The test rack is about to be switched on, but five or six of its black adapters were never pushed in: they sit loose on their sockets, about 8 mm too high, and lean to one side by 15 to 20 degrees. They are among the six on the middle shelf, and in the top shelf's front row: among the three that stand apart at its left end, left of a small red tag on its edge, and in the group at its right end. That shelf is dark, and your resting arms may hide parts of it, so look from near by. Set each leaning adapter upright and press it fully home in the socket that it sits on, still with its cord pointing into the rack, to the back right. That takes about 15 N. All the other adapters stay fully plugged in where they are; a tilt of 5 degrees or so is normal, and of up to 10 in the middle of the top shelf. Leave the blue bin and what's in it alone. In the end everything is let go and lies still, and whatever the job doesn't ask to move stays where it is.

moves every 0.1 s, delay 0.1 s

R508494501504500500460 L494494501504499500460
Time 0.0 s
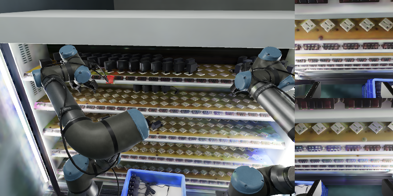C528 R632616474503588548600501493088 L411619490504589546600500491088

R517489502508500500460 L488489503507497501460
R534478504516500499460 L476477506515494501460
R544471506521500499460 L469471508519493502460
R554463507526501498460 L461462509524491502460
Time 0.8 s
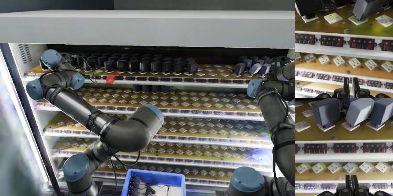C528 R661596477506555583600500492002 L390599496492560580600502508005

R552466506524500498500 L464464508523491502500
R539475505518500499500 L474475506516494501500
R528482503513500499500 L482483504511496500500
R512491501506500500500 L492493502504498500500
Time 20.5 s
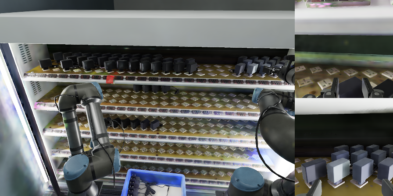C528 R671577487507511599600500493088 L420692526494512599600500506045

L505499483498500500537
L501500493499500500525
L500501500500500500512
hold
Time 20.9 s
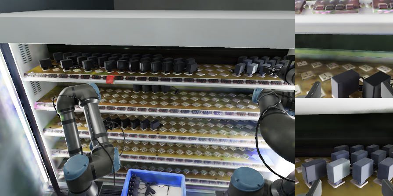C528 R671577487507511599600500493088 L422692520494514599600500506088

hold
hold
hold
hold
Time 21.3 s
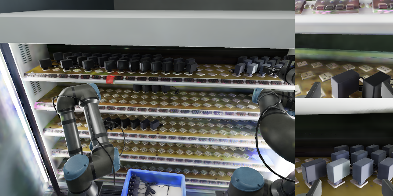C528 R671577487507511599600500493088 L422692520494514599600500506088

hold
hold
hold
hold
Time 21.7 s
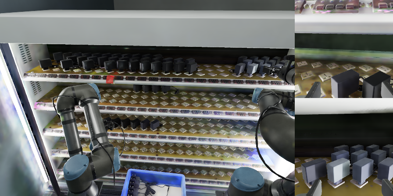C528 R671577487507511599600500493088 L422692520494514599600500506088

hold
hold
hold
hold
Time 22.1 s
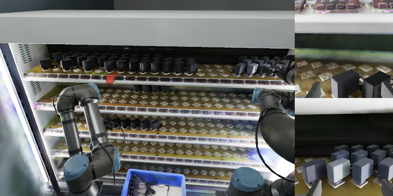C528 R671577487507511599600500493088 L422692520494514599600500506088

hold
hold
hold
hold
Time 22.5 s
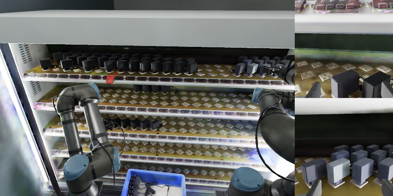C528 R671577487507511599600500493088 L422692520494514599600500506088

done
